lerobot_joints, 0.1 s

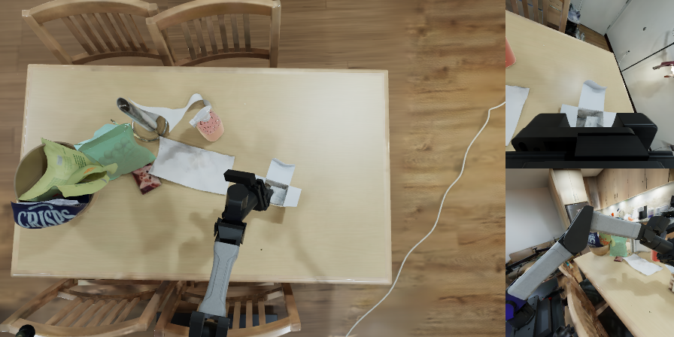R joints -11 154 128 -16 23 -22, 616 -206 139, 60 -52 -61, -19 -83 52, 26. Camera 547 -167 1431, 11 1 -99, 0 -100 -1
{"j1.pos": -11.3, "j2.pos": 153.6, "j3.pos": 128.3, "j4.pos": -15.9, "j5.pos": 22.9, "j6.pos": -21.9, "grip.pos": 35}

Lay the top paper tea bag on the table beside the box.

{"j1.pos": -11.8, "j2.pos": 155.6, "j3.pos": 128.1, "j4.pos": -12.9, "j5.pos": 22.9, "j6.pos": -21.7, "grip.pos": 36}
